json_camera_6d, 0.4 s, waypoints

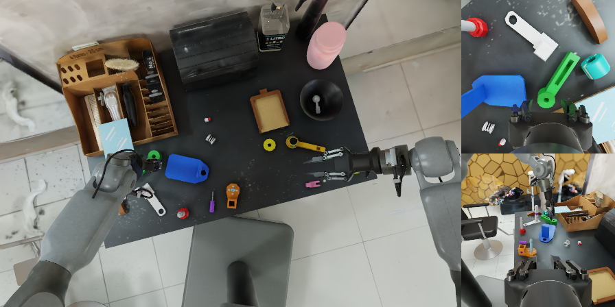R 216 40 920, -84 12 53, -8 -99 9, 30. L -266 18 1096, 9 -12 99, -97 -25 6, 64. Camera 1150, 1 -12 -99
{"right": {"position": [0.216, 0.040, 0.920], "rotation": [-0.536, -0.035, -0.844, -0.085, -0.992, 0.095], "gripper": 0.030}, "left": {"position": [-0.266, 0.018, 1.096], "rotation": [-0.241, 0.961, 0.134, -0.966, -0.250, 0.056], "gripper": 0.064}}

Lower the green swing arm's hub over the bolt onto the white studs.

{"right": {"position": [0.216, 0.040, 0.920], "rotation": [-0.536, -0.035, -0.843, -0.085, -0.992, 0.096], "gripper": 0.030}, "left": {"position": [-0.262, 0.013, 1.135], "rotation": [-0.236, 0.962, 0.134, -0.968, -0.245, 0.059], "gripper": 0.065}}
